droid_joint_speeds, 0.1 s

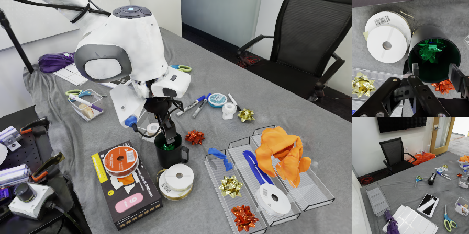R joints -46 20 12 -126 -4 152 -20, 486 -327 138, 10 -4 -99, 23 97 -2, 46. Camera 269 -720 609, 40 62 -67, 81 -58 -5

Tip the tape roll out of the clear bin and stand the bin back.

[0.00, 0.00, 0.00, -0.01, 0.00, 0.01, 0.00, 0.47]
